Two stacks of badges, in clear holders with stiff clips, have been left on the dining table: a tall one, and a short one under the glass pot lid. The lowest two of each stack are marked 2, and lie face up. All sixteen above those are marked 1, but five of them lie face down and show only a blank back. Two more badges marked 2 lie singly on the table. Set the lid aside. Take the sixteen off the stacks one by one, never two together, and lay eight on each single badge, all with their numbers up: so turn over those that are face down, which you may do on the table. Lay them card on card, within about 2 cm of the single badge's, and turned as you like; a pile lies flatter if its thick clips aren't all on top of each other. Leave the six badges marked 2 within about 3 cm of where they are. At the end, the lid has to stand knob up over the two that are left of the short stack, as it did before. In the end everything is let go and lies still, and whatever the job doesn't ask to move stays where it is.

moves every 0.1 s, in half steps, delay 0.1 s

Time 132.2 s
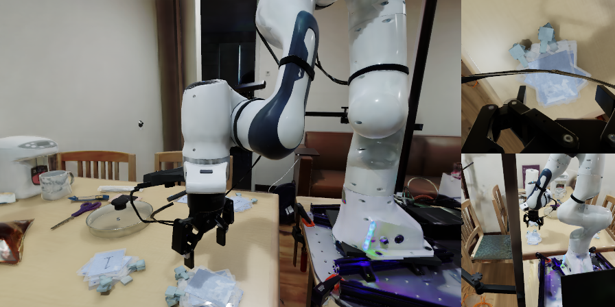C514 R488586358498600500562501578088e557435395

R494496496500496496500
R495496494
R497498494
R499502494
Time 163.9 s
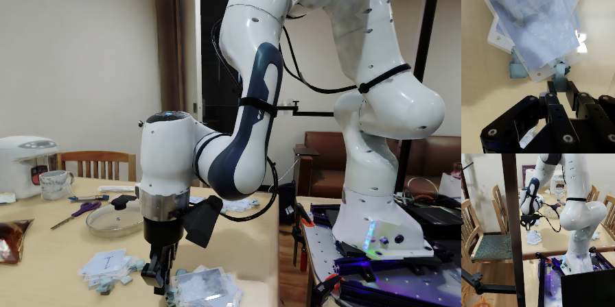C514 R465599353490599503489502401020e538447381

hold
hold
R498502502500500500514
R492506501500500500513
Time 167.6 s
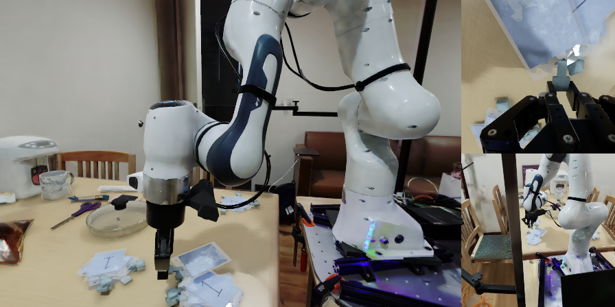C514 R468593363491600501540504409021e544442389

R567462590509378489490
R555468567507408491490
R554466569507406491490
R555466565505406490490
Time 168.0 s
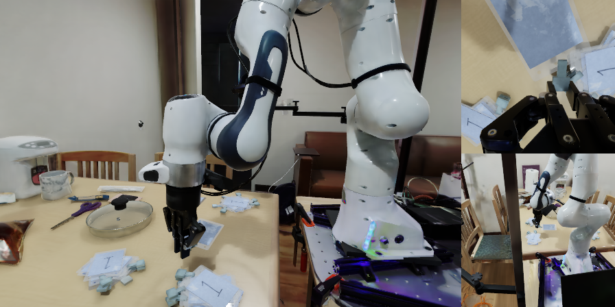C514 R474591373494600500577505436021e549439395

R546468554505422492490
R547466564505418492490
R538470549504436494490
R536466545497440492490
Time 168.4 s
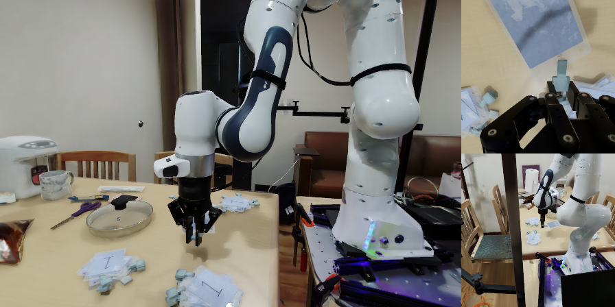C514 R479589381496600499596503473021e554437397

R531466537491448493490
R534456547481434490490
R531448541463444489490
R524450528461460489490
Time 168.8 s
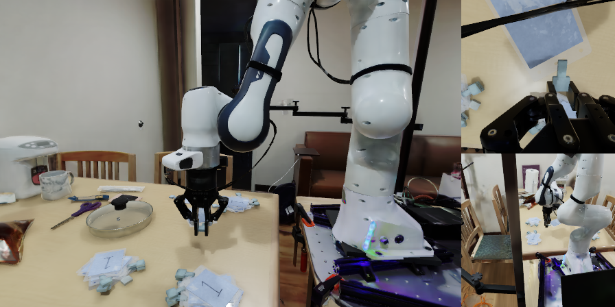C514 R484587387501600491600499500021e558435398

R517438515441470487490
R502426498423480484490
R491418487409488480490
R481420484401494480490
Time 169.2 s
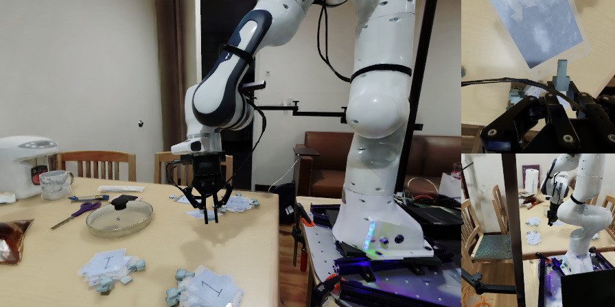C514 R489580390513592464599491513021e560434402

R475426482395498479490
R470440479394502477490
R466448479390502477490
R463454481390504477490
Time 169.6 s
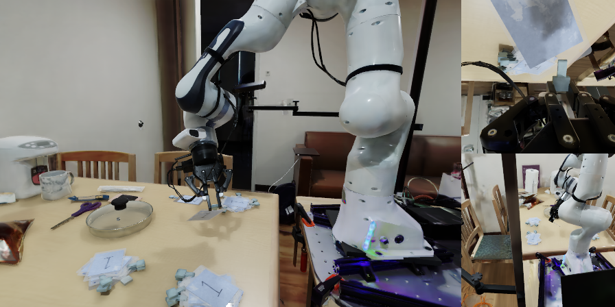C514 R491571389525564428597484519021e554442417

R461454485388504477490
R459456491393504479490
R456458496401506482490
R453474512423506489490
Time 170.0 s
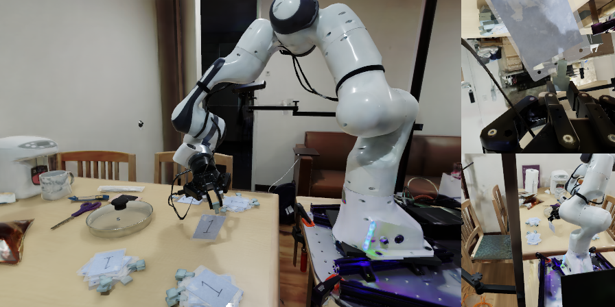C514 R491568387530520407595481526021e544459437

R454488526444506495490
R452492544464504501490
R451494558478502504490
R452498566487500507490
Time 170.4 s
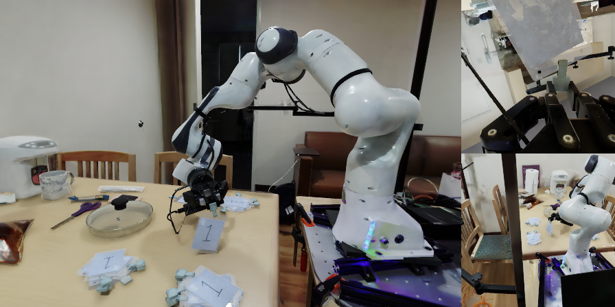C514 R488569390529498404594482528021e539474448

R454502574493498507490
R457506581496496506490
R459510585498496506490
R463516585501494508490
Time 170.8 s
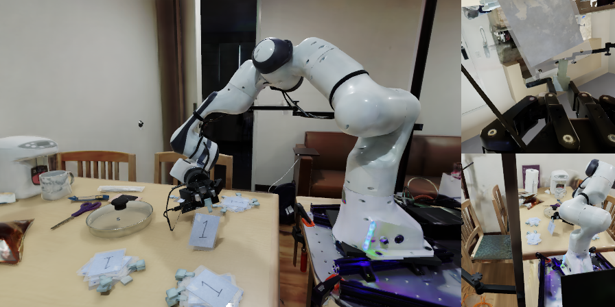C514 R484569398530497405594484530021e538481450

R465522585507492509490
R465528585517490513490
R465532585525488516490
R464534575540488521490
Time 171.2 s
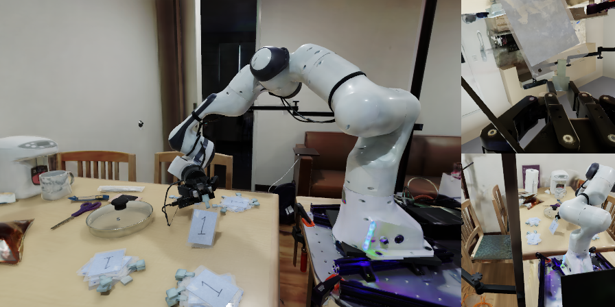C514 R482572410534505406593485533021e537484451

R466536565552486526490
R465536555565486534490
R470534552573484538490
R474532546577484541490
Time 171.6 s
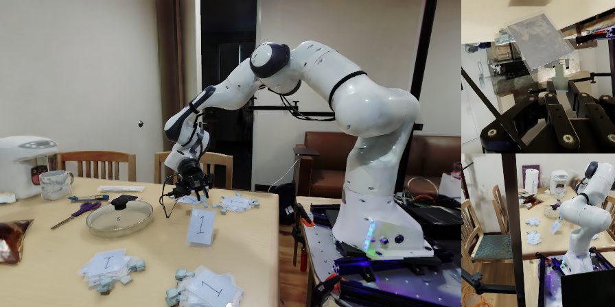C514 R478578418538530413592485535022e537479448

R480530543579484543490
R489530539577484543490
R495528538577484543490
R499528536575484540490
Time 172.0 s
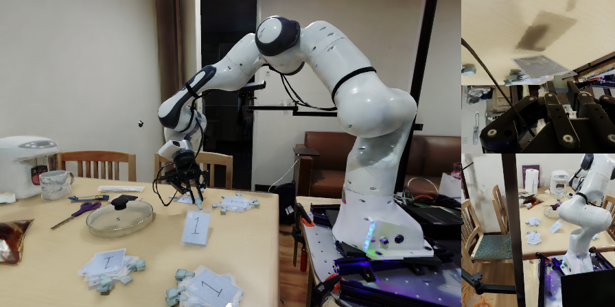C514 R474584424535567434592488536022e539464438

R503528536575484540490
R503532534573486540490
R505534535573488540490
R505534533567492536490
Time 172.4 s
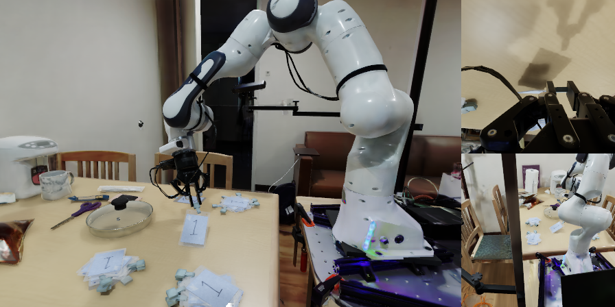C514 R472591429523591466591492540022e543452427

R508532529559494533490
R508528523546498526490
R506526519534500521490
R505524516525500516490
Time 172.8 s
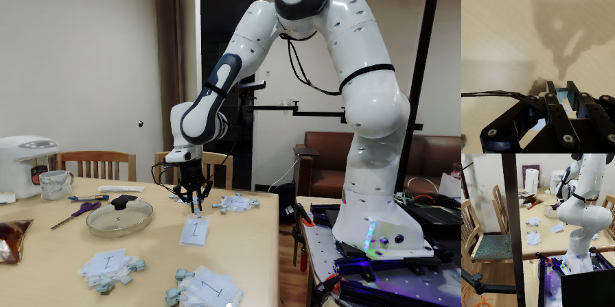C514 R472598433509599492591495542021e544447420

R501524514521500514490
R499514510513502509490
R498506504507504507490
hold
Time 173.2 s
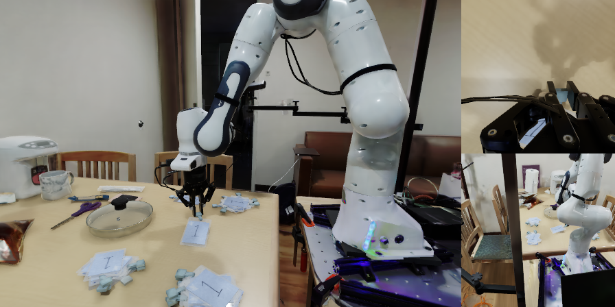C514 R473601435504600500590496543021e543447418

hold
R498498502
R496498502
R496496500
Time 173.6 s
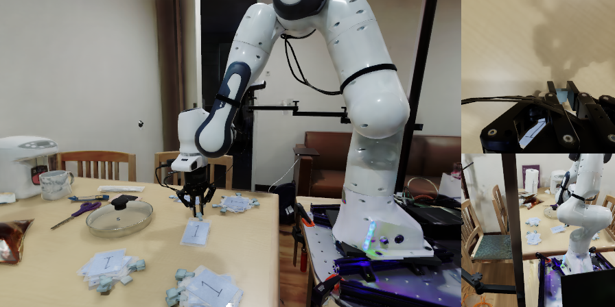C514 R473601435503600501591497542021e542447418

R496496500
hold
hold
hold
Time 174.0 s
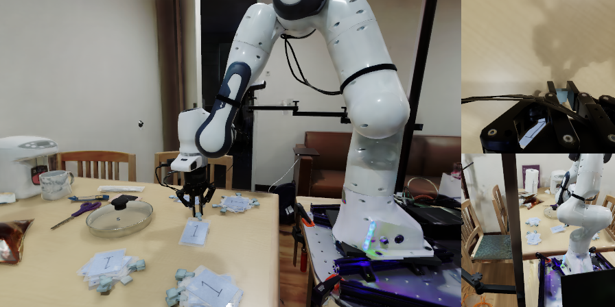C514 R472601435503600501591497541021e543447418

hold
R500480500
R500462500
R512444505500516500490
R528432504500532502490
R553444509498560504490
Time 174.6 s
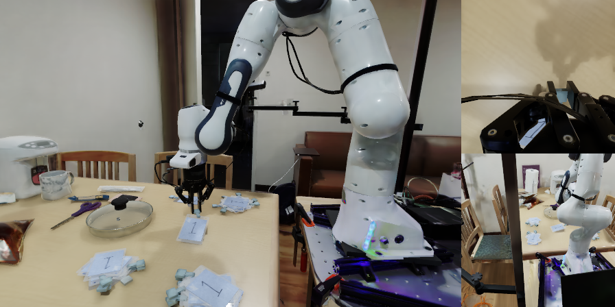C514 R471596437500600502595499533021e546444416

R575458510498582506490
R591472516497602508490
R595480520497614512490
R596484522497620514490
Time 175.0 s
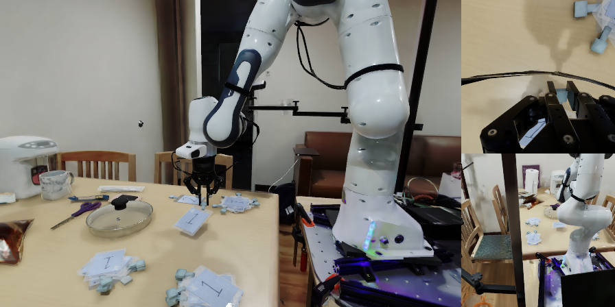C514 R481593439498600502600503491021e552440413

R595484520497624514490
R591486518497624516490
R589488517495624516490
R587492515493624517490
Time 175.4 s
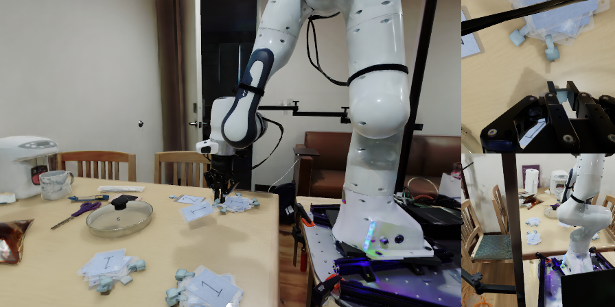C514 R494592444492600504575509435021e558437410

R587496517491626517490
R585500519491624517490
R584502523488624519490
R582504525488618519490
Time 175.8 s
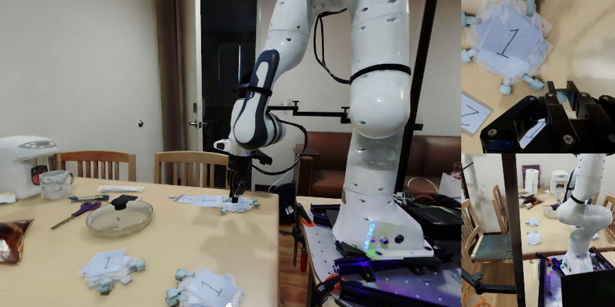C514 R506593446487599506521509403021e561435410

R578504525488614519490
R570504524489602515490
R562508521491592513490
R547518516491572511490
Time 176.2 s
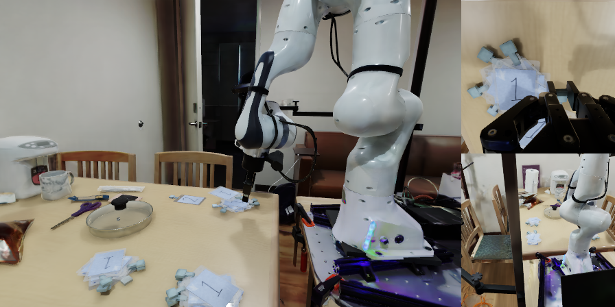C514 R518593451483598511466505406021e565435415

R527526508493552509490
R510536501493532507490
R498544496494518505490
R491540493494510503490
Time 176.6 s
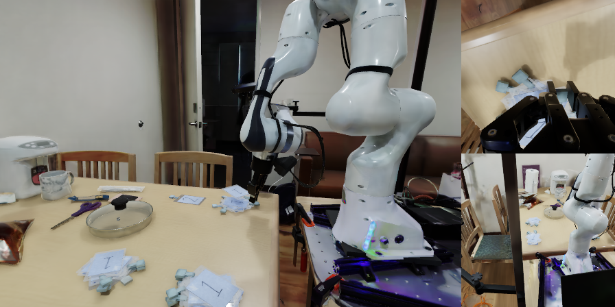C514 R522597452482598513451503413021e566438422

R486536495494506503490
R486528501496506504490e495534562
R486522505
R488516505
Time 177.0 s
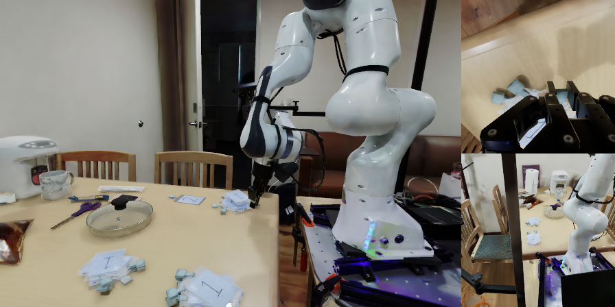C514 R521601450482598512449501414021e565441430

R488512505
R489508507
R491506507
R491504509
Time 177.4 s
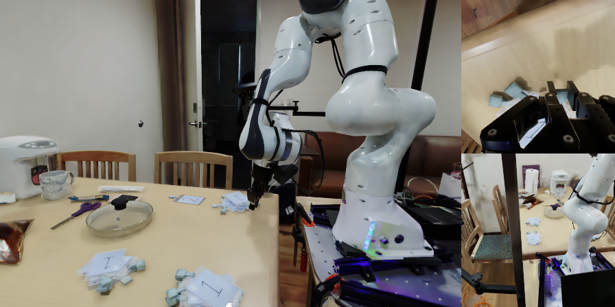C514 R521602450482598512448501414021e565443432

R491504509
R491504507
R492504501
R494502498
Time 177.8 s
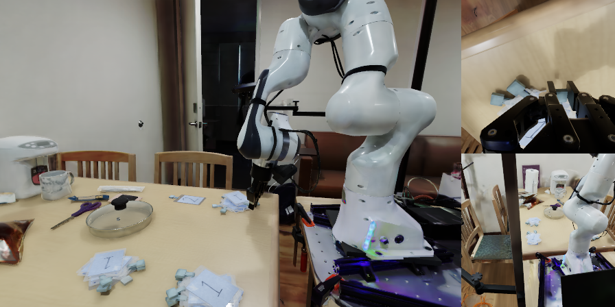C514 R520602452481598512448501414021e565443433

R498500496
R500498496
hold
hold
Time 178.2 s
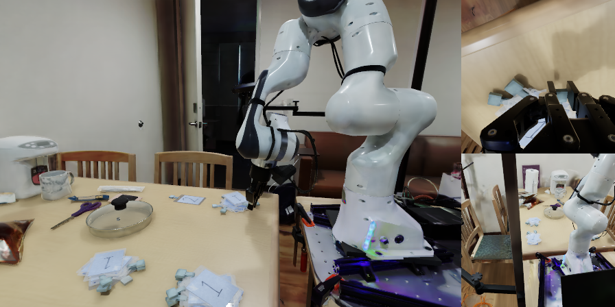C514 R520602451481598511448500414021e565444434

hold
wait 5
R504498498500500498540
R502496498500500498540
R500480498500498498540
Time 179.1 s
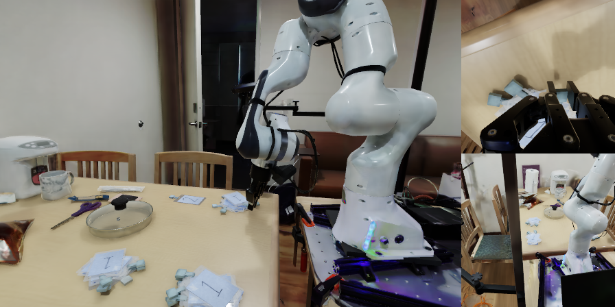C514 R520602451481598511448500415030e565443433

R498464498500498500540
R484450471500494498540
R474444446500492496540
R458450404501488492531
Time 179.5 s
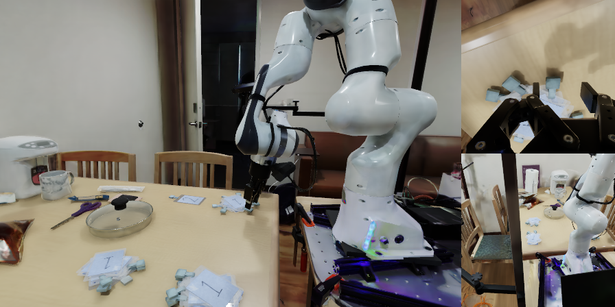C514 R518598448482598509450498413066e565439425

R440456373503484490522
R427462347502480494513e482466330
R440468377503486492505e497476365
R433474360496484496500e515480389
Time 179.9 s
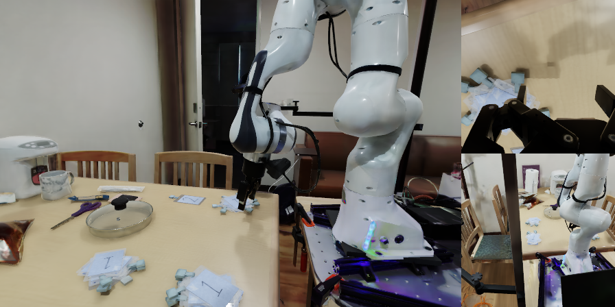C514 R511594433484598508458500409088e562435407

R454478398501490490500e523484422
R448480381499488488500e532486449
R445480365501488484500e535488471
R439480342502486480500e525490468
